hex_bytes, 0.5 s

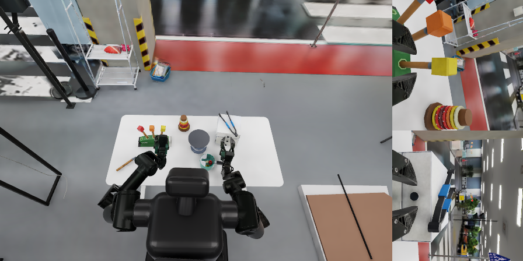R 247 1201 738, 14 1 99, 99 0 -14, 35. L -208 1192 738, -12 43 90, 98 21 4, 31. Camera 1339, 2 83 55, 100 -2 0

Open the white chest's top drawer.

7FC8058037FE81D803FFF800800800800800800AB4
